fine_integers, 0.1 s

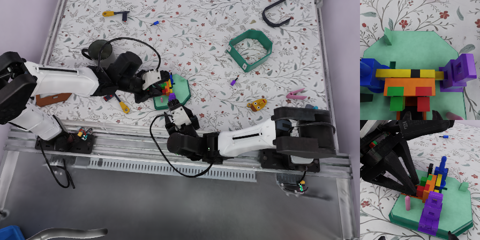R 124 18 86, 81 46 -36, 52 -85 6, 55. L 208 83 52, 17 -68 -71, -97 -26 1, 18. Camera -154 -21 854, 31 2 -95, 8 -100 1
12375,1771,8550,-22979,-6910,-16020,5544,20839,8292,5223,20170,-15424,8152,1827

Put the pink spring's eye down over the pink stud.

16214,297,11696,-24006,-5026,-15362,5670,20445,10559,7679,20121,-15223,8255,1778
